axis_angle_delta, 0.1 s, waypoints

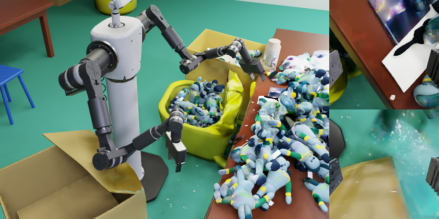R 475 -437 673, -3 -1 -100, 66 -75 -1, 80. L 745 363 758, 49 22 -84, 77 -56 30, 80. Camera 824 -1538 1767, -28 78 -56, 94 34 0

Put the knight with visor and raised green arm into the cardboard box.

right position: 0.0 0.0 0.0; rotation: -0.73 -0.18 -0.66 0.1
left position: 3.8 -1.5 3.2; rotation: 0.42 -0.86 -0.29 3.3; gripper: 8.0
